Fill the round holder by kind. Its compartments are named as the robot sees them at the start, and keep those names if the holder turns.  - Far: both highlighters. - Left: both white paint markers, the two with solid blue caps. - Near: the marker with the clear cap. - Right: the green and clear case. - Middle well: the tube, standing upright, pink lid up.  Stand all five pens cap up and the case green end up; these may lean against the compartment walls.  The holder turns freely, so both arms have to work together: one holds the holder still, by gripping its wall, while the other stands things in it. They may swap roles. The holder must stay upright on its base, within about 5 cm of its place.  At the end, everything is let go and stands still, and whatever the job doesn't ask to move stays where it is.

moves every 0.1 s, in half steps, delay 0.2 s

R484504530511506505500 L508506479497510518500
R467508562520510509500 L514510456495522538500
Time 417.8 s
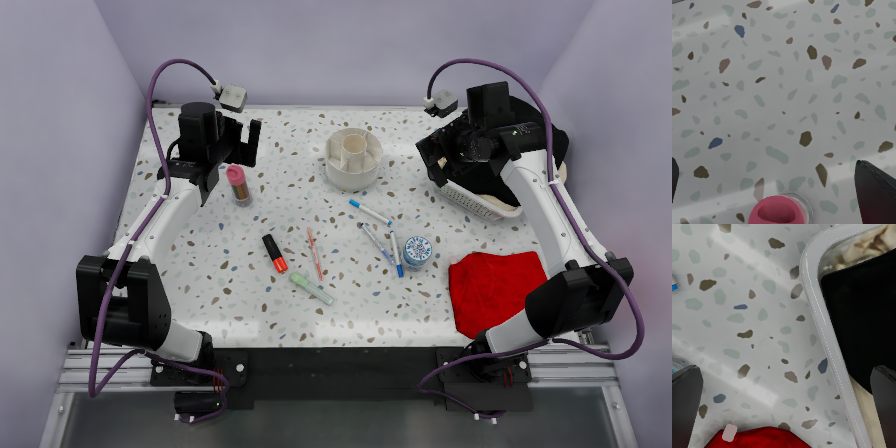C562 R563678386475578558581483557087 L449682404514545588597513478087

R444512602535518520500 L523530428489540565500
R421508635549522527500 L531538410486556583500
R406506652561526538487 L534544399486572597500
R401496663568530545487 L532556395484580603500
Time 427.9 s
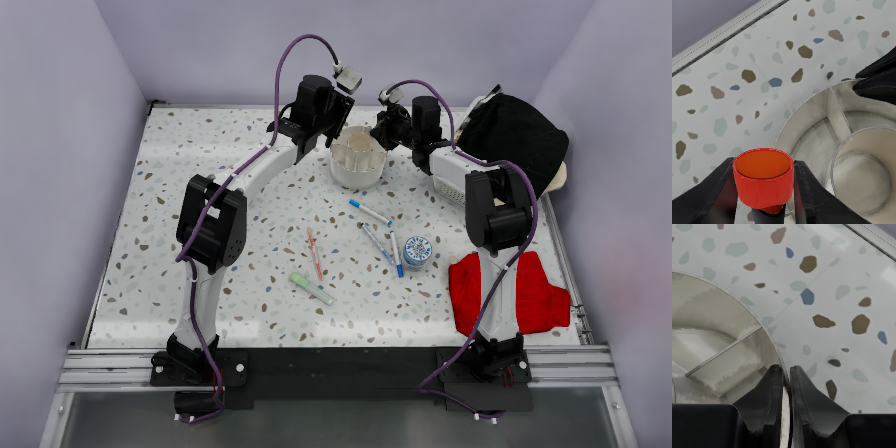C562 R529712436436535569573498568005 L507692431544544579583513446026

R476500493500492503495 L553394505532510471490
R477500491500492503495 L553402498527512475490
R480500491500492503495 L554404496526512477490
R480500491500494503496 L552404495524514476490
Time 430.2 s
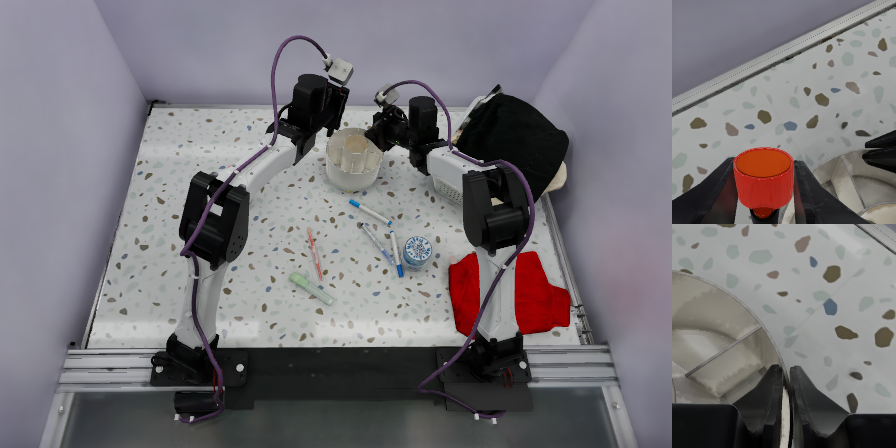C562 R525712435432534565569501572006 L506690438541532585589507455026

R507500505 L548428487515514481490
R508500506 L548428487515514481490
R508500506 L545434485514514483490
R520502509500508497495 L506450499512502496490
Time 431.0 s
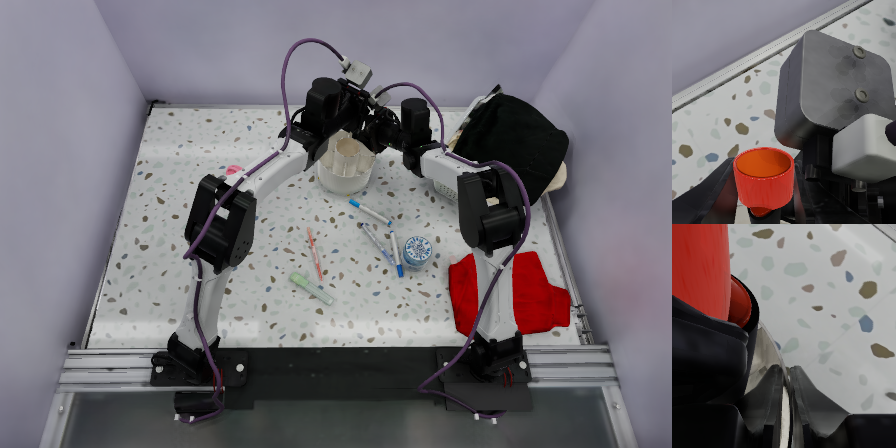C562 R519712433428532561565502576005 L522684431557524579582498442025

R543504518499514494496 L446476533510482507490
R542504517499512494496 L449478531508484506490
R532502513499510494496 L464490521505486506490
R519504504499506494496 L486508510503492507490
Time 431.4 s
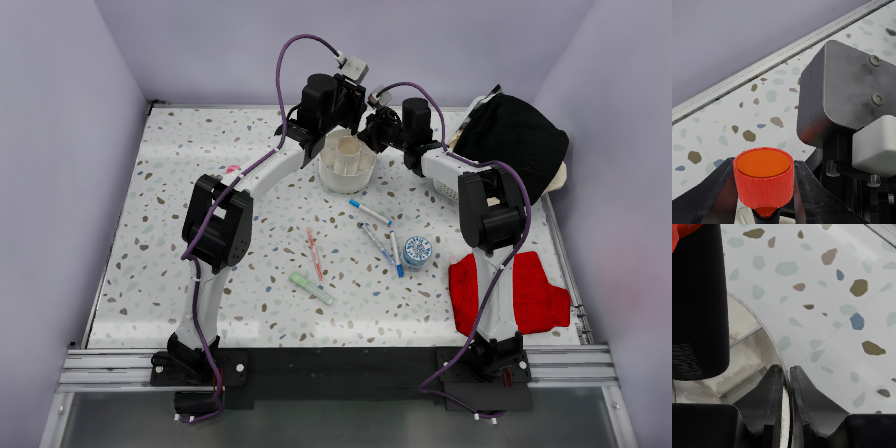C562 R521712434430532564568502574005 L518681433555522581583499444026

R502504497 L500522500498498506490
R496504492 L504524498497500505490
R494504491 L505524496495502504490
R496504492 L507524497495502504490
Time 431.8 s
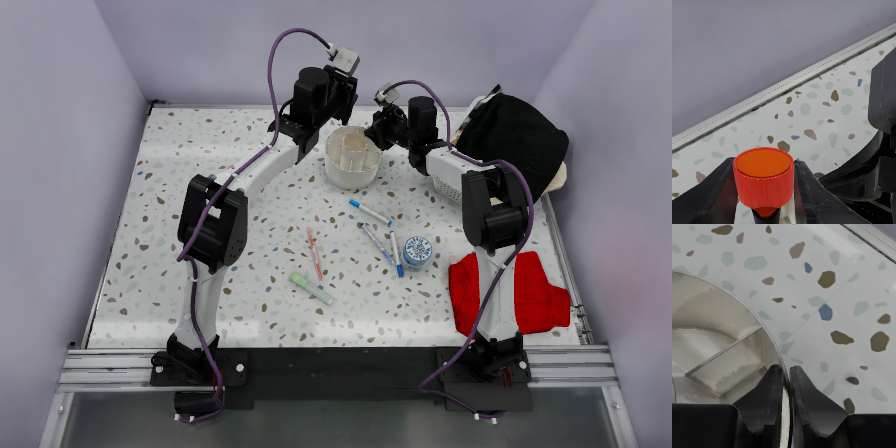C562 R525712436433533567571500571005 L514677436550519584586502449026

R499504492 L507522497494502501490
R500504493 L507524497494502501490
R499504492 L505522496494502501490
R497504493 L505522496
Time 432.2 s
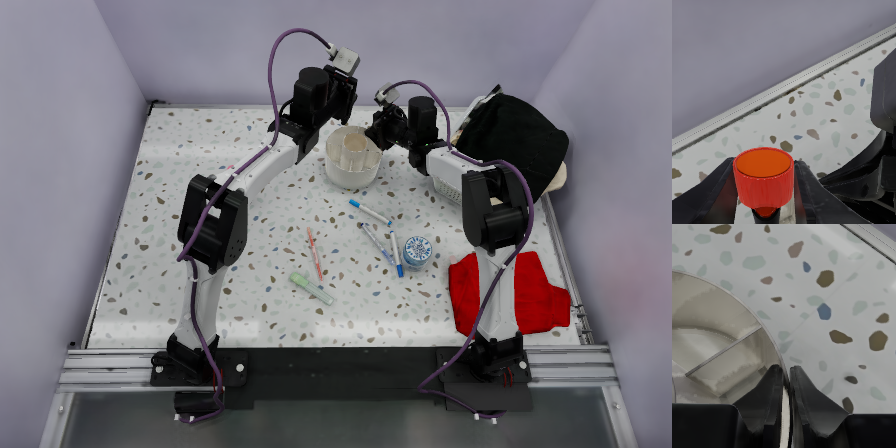C562 R525712436433533567571500570005 L513677436550519584586503449026

R496504495 L505522496
R496502495 L504522498
R497502498 L504520498
R497502498 L504520498
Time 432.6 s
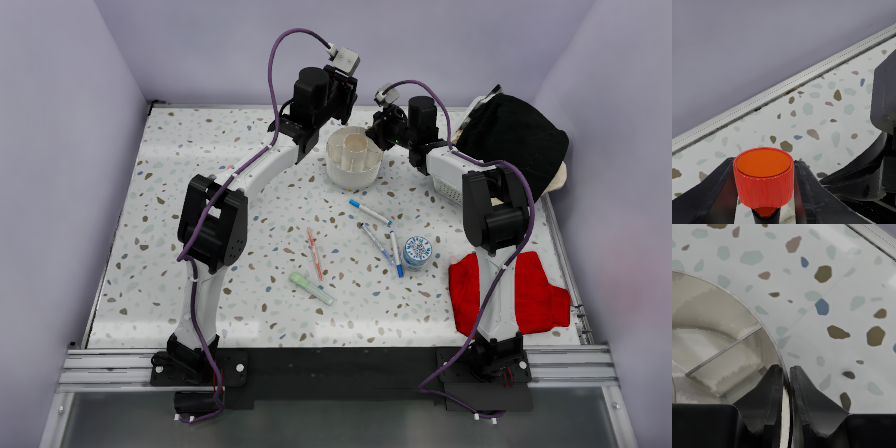C562 R526712436434534567571499570005 L513677436550519584586503449026

R497502498 L504520498
R497502498 L504518498
R497502498 L501516498
R497502498 L500510500
L498504499
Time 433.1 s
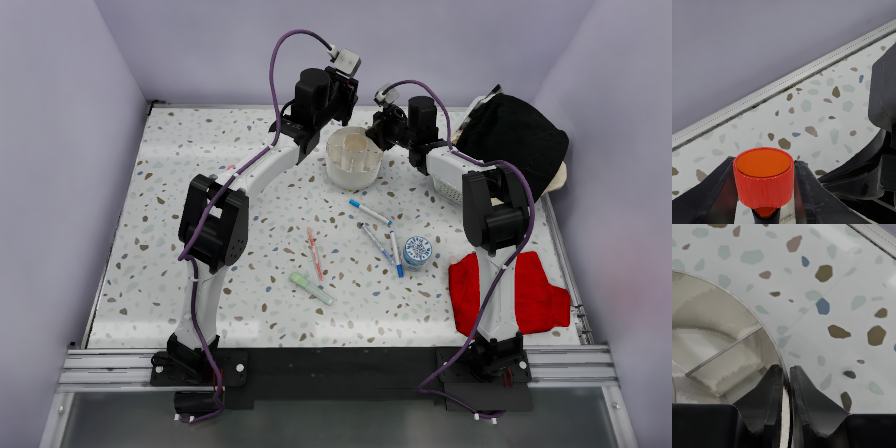C562 R526712436434534567571499570005 L514679436550521584586503448026

hold
hold
hold
hold
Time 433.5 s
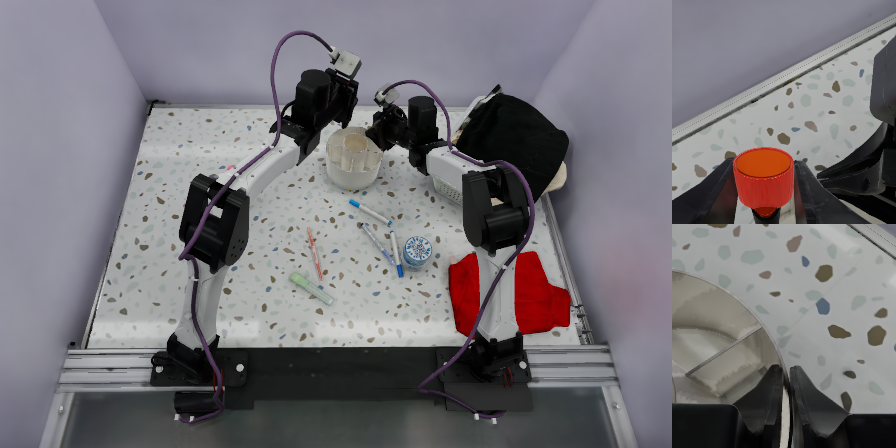C562 R526712436434534567571499570005 L514680436550522584586503448026

hold
L504514501503502495490
L510530500506504492490
L510538500514504488490
L509530504523504484490
L508526506526502484490
L507522507526502484490
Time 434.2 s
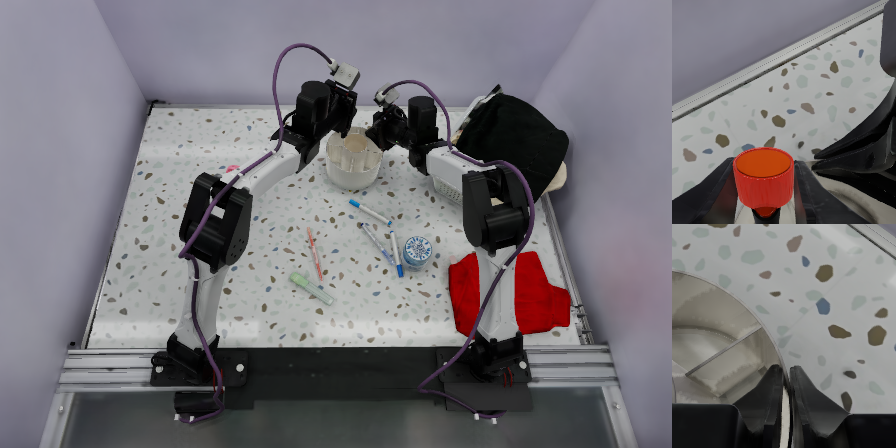C562 R526712436434534567571499570005 L514687435551524583585502448026

L508522510521500488490
L509522511516500491490
L513506516513500495490
L516494519512500494490
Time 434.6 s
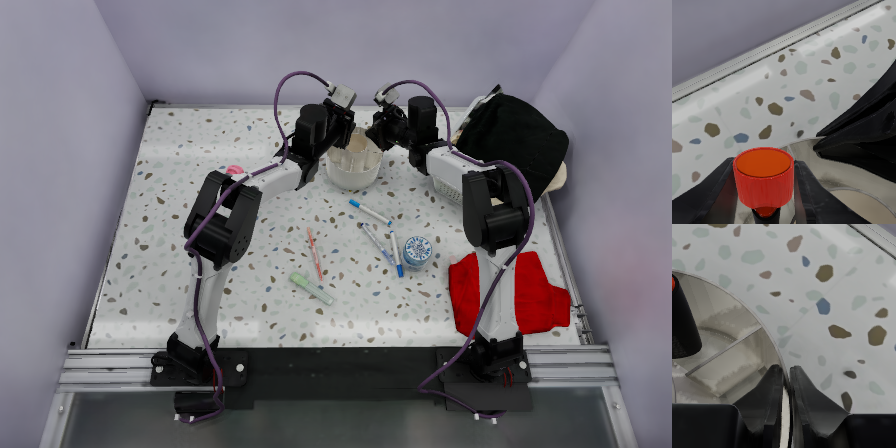C562 R525712436434534567571499570005 L514700434552518584585501447026

L516490519508500496490
L518496520503500500490
L515496517
L512494514
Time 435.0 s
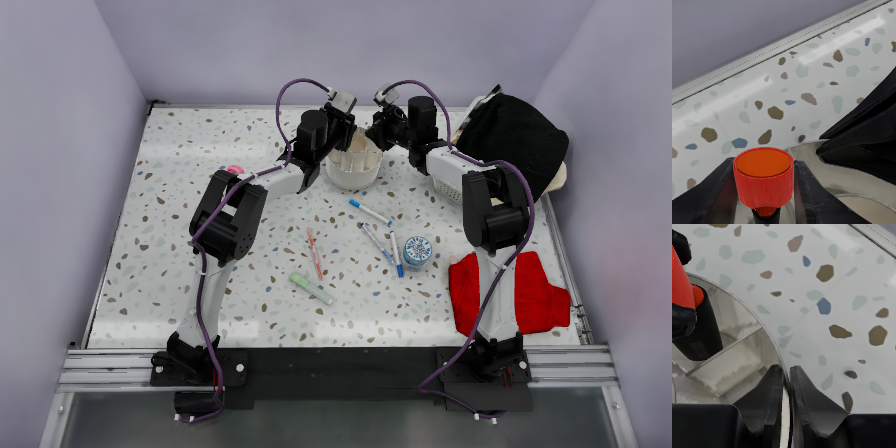C562 R525712436434534567571500570005 L515702436552515584585501447026

L506492509502500501490
L504490505
L504490505
L504490505
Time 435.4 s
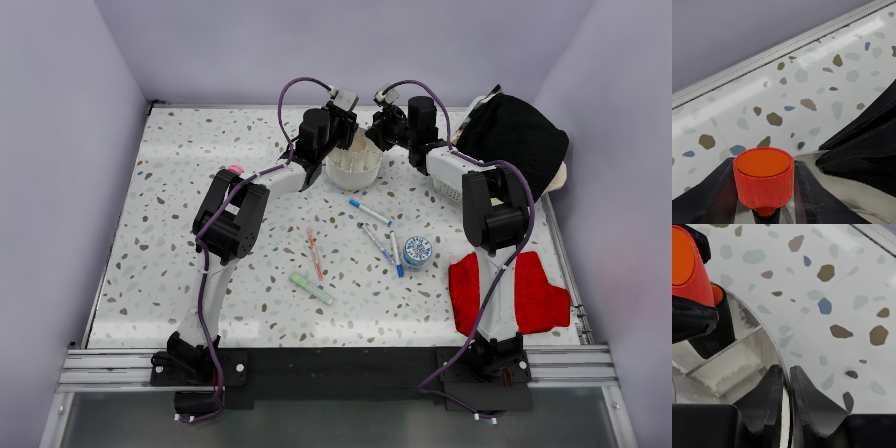C562 R525712436434534567571500571005 L516702437552515584585501447026

L504490505
L504490505
L504490505
L504490505
L504490505
L504490505
L502490504
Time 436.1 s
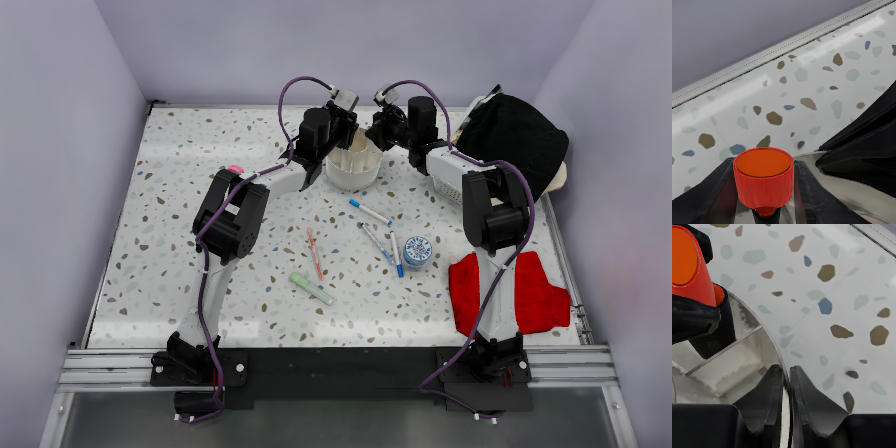C562 R525712436434534567571500571005 L516703437552516584585501447026

L500490503
L499492502
L499494502
L499494502
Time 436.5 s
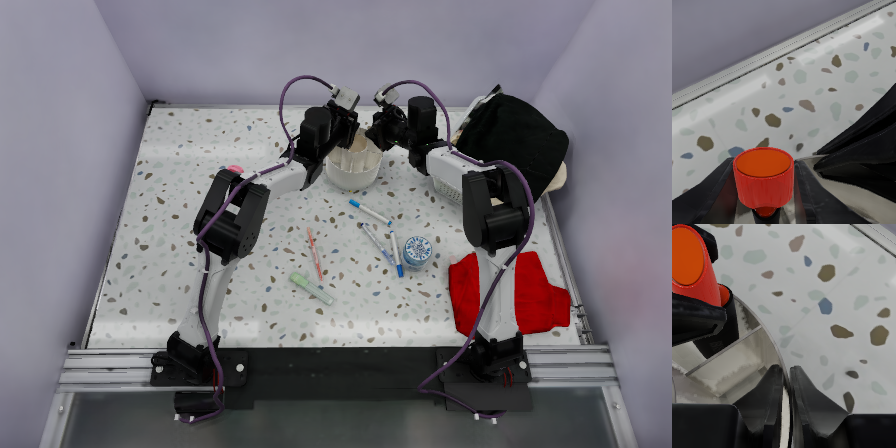C562 R525712436434534567571500571005 L517702437552516584585501447026

L499494502
L499494502
L499494502
L499494502
L499494502
L500494500
L500494500
L500494500
L500494500
L500496500
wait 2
L500498500501500498519
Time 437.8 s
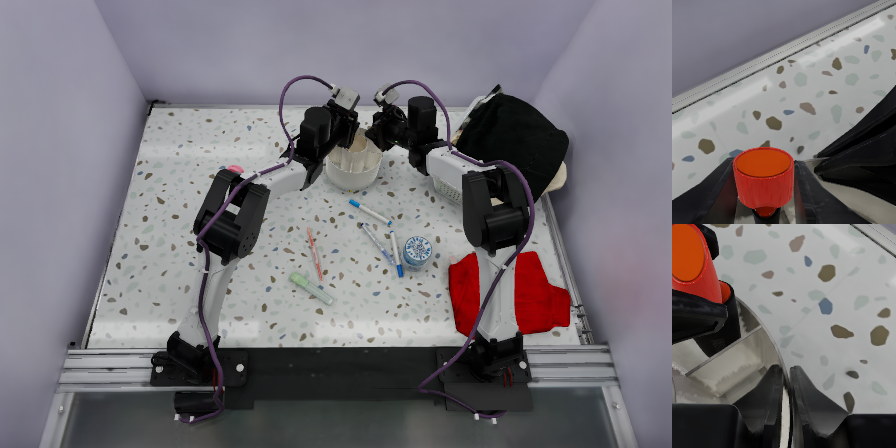C562 R525712436434534567571500571005 L517702437552515584585502447026

L500498500501500498519
L500500500501500498518
hold
L498506499
L498508499
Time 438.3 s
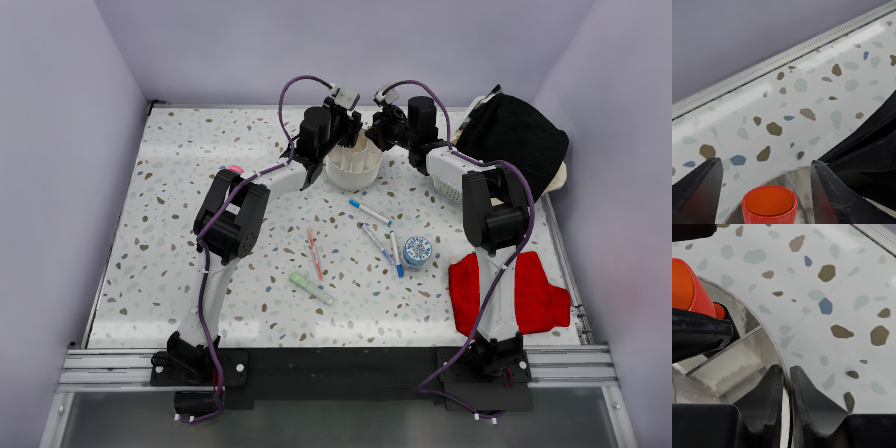C562 R525712436434534567571500571005 L517701438552513584585502447043

L500508497
L497482498501498498500
L496456495505498496500
L490436490508498496500
L483418486510498492500
L467404474510496492500
L452400467508496491500
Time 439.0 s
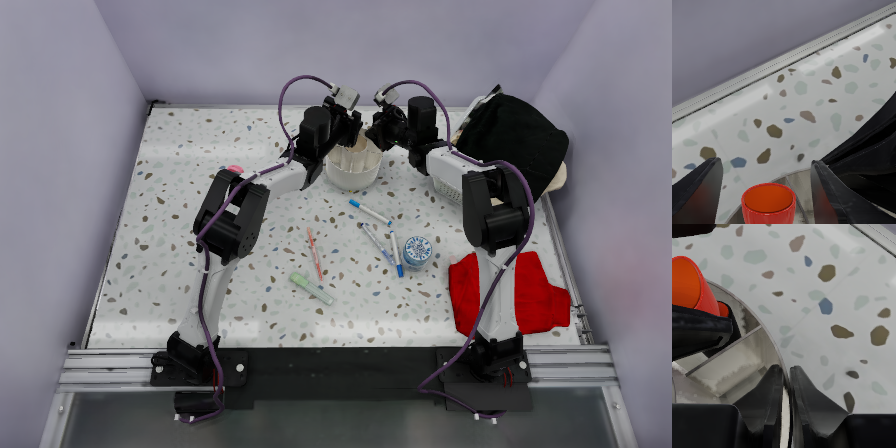C562 R525712436434534567571500571005 L517699437552512584585502447043

L426410459507492493500
L407424455506488492500
L370448446502480494500
L346462437500476493500
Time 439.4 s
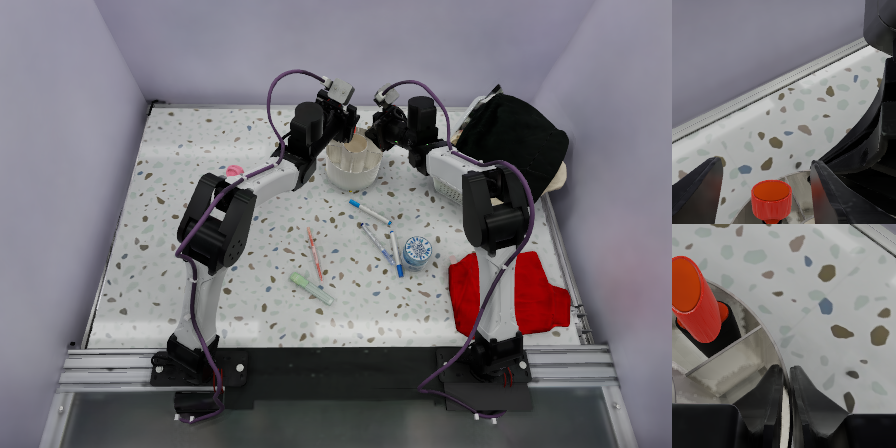C562 R525712436434534567571500571005 L512688432552508585585502448043

L335472429500472493512
L336472427503470492512
L339474427506468492516
L343480425507466493509
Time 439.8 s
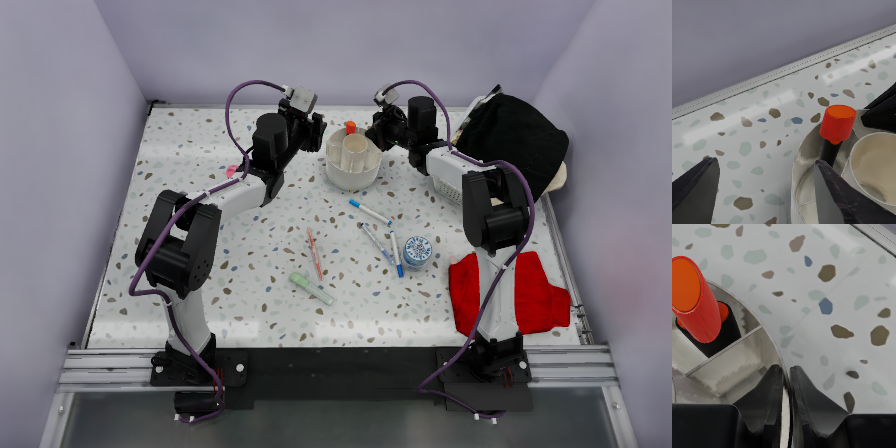C562 R525712436434534567571500571005 L490685421542509590590502457050

L343488425507464493513
L343494425509464494508
L358506431508464496505
L373516438505466496500
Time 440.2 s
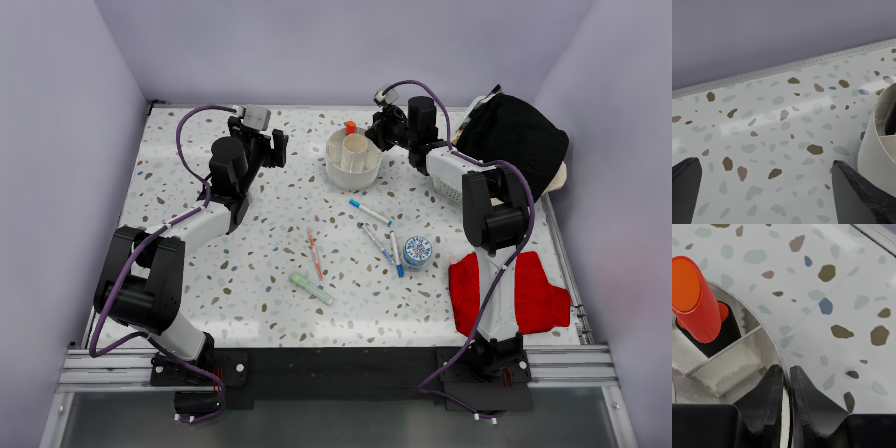C562 R525712436434534567571500571005 L466683409527506596596502473067

L412544458496474499500
L439568475487482498500
L471570489484490499500
L489566495484496499500
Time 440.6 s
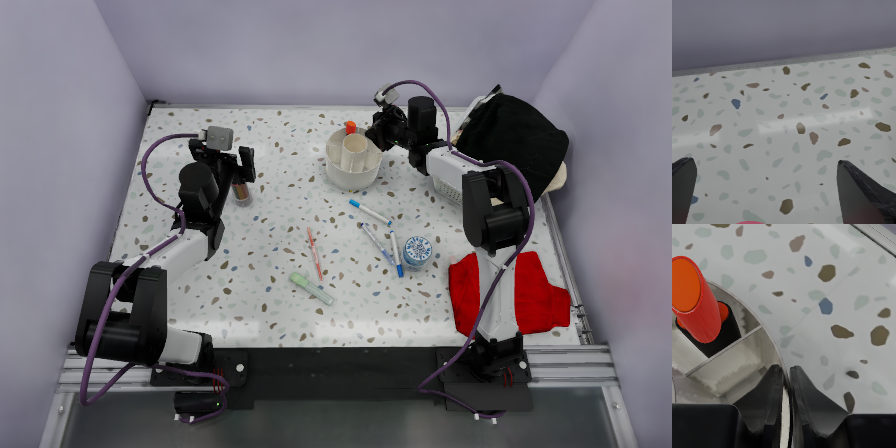C562 R525712436434534567571500571005 L448685400512504599599502488069

L495548497487498498500
L496530495491498499500
L495522494492498497500
L495520494494498498500
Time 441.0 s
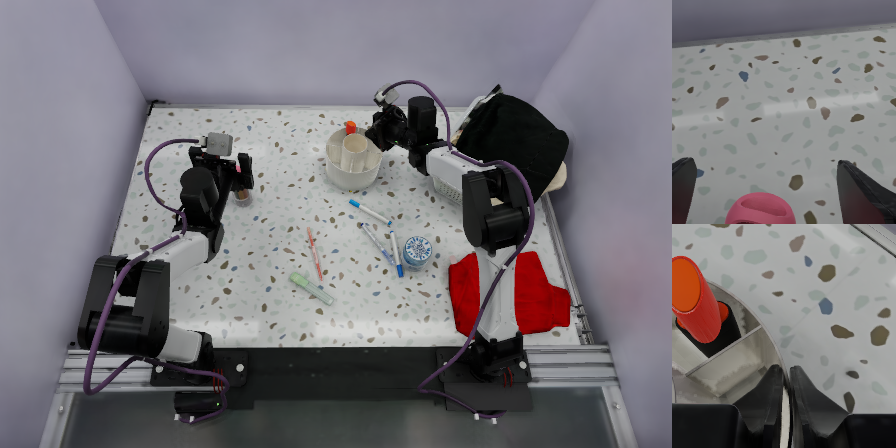C562 R525712436434534567571500571005 L446691400510509599599502489069

L492520494494498498500
L493520495494498498500
L492520494494498498500
L495520494494498498500
L496518495494498498500
L497512498
L496508499
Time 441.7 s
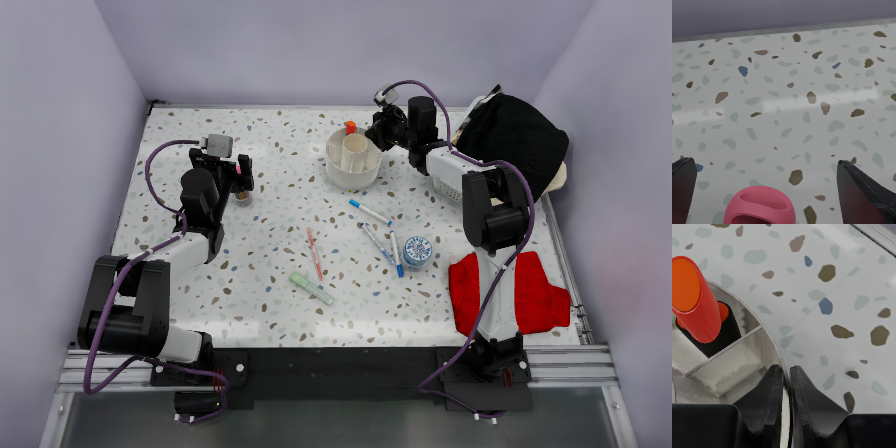C562 R525712436434534567571500571005 L446693399510510599599501489069

L496508499
L496506499
L498506499
L500506500
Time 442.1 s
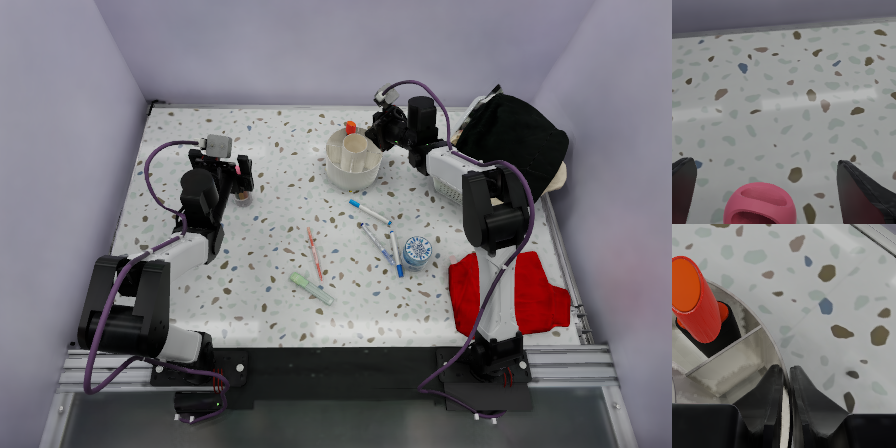C562 R525712436434534567571500571005 L446693399510511599599501490069

hold
hold
hold
hold
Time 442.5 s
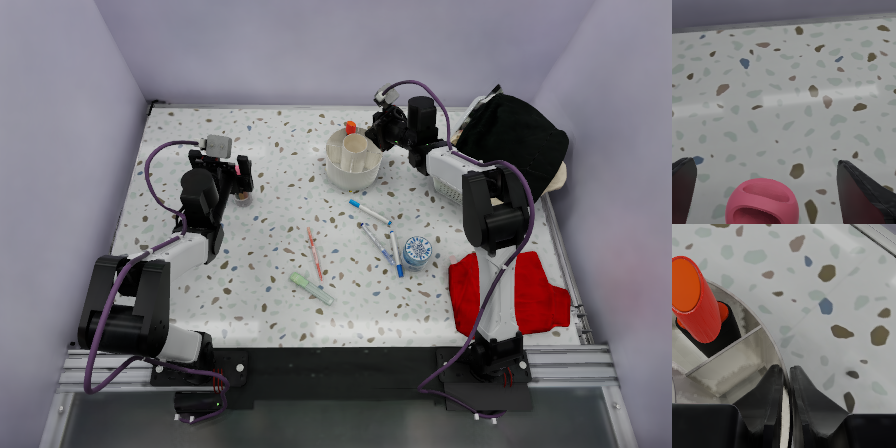C562 R525712436434534567571500571005 L446694399510512599600501490069

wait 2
L496520499494500501500
L491542499489498502500
L494556498484498501500
L497560498484500501500
L500548497487500501500
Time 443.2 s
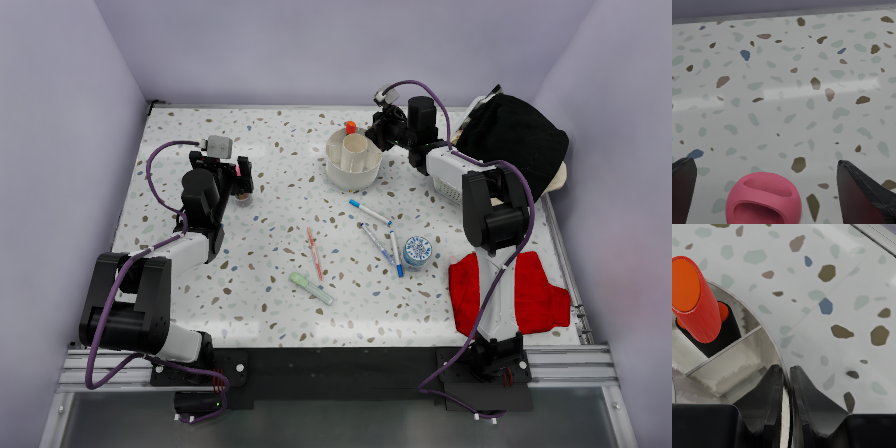C562 R525712436434534567571500571005 L445697399509515598600501491069

L501536498490500500500
L500522500
L500512500
L500504500
